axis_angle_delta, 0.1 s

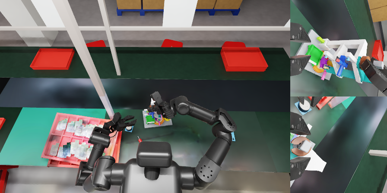R 486 -1 270, 50 39 -77, 63 -78 1, 51. L 422 138 172, 54 -65 -54, -77 -64 0, 28. Camera -89 12 1319, 53 3 -85, 3 -100 -2

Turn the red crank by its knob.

right position: -0.1 -0.1 0.3; rotation: 0.60 -0.25 -0.76 0.1; gripper: 5.9
left position: 0.0 0.0 0.0; gripper: 2.9
